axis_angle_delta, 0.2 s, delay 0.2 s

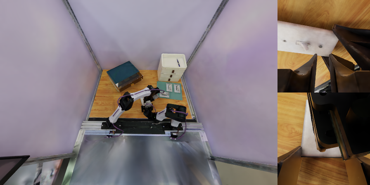R 214 -40 26, 91 26 -32, 28 -96 1, 70. L 232 -41 53, -2 2 -100, -88 -47 1, 18. Camera -158 25 954, 50 1 -86, 2 -100 0

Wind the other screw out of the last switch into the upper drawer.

right position: 0.0 0.0 0.0; rotation: -0.22 -0.47 -0.86 0.1; gripper: 5.6
left position: 0.5 0.2 0.1; rotation: 0.06 -0.65 0.76 0.9; gripper: 1.8
